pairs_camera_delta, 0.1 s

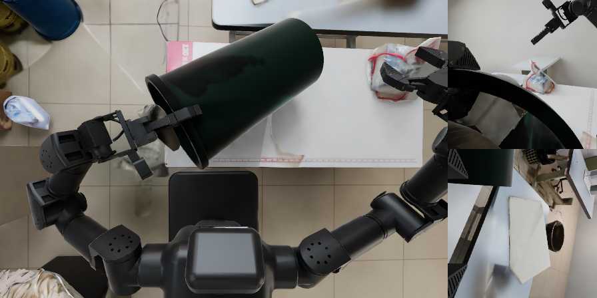R 488 -266 642, -35 -74 58, 92 -40 5, 108. L -78 -100 612, 86 -40 33, -32 11 94, 24. Camera 1754, 6 0 -100

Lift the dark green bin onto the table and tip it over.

R: position x=+0 y=+0 z=+0 | L: position x=+7 y=+7 z=+15 rotation rx=+1.1 ry=+4.4 rz=+1.0 grip=-24
